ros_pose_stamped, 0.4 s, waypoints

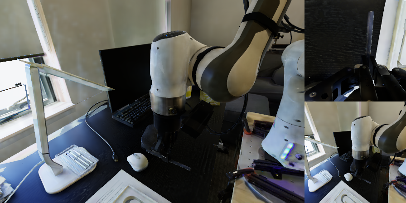R 329 316 125, 1 1 -100, 0 100 1, 8. Camera 165 633 482, 50 -76 -43, -85 -53 -4
pose: {position: {x: 0.3294, y: 0.3158, z: 0.1251}, orientation: {x: 0.000, y: 1.000, z: 0.003, w: 0.006}}
gripper: {position: 0.0078}

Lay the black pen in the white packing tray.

pose: {position: {x: 0.3240, y: 0.4041, z: 0.1053}, orientation: {x: 0.003, y: 1.000, z: 0.003, w: -0.002}}
gripper: {position: 0.0004}
